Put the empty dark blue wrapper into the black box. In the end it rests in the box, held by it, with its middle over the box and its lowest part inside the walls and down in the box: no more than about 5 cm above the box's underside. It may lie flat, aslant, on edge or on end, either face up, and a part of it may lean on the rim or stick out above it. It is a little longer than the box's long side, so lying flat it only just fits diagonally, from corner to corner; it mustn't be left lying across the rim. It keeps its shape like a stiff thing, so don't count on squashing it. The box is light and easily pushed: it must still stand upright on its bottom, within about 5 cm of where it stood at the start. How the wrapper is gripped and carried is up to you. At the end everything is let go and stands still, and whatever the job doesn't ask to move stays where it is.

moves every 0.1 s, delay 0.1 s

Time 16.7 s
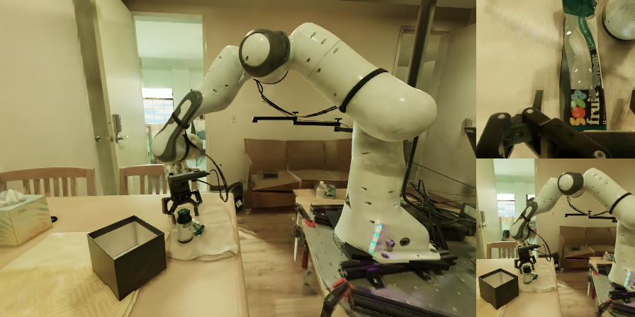C513 R453601412523593471424499436088e521462392

R502499501
R503499501
R503499501
R503499501
R503499501
R502499500
R502499500
R502499500
R502499500500500499460
R502499500500500499460
R502499500500500499460
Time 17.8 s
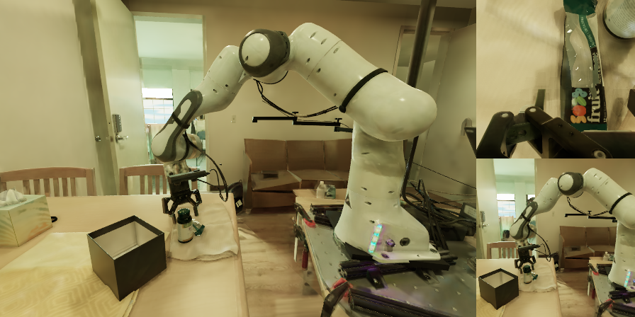C513 R453601412524593471424499435080e521462393

R501499500500500500460
R500499500500500500460
R500499500500500500460
R500499500500500500460
R500499500500500500462
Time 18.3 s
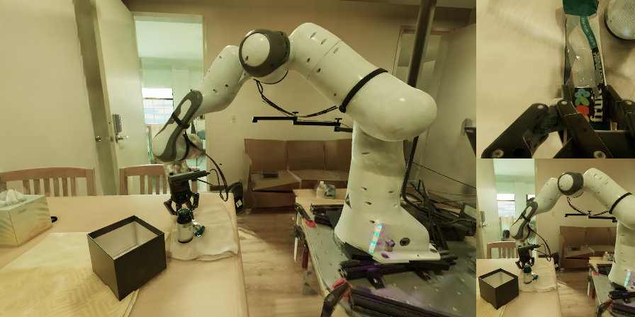C513 R453601412524593471424500435037e521462393

R500499499500500500465
R500499499500500500466
R500499499500500500466
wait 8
R501493500
R502487501
R503479502
R505473503
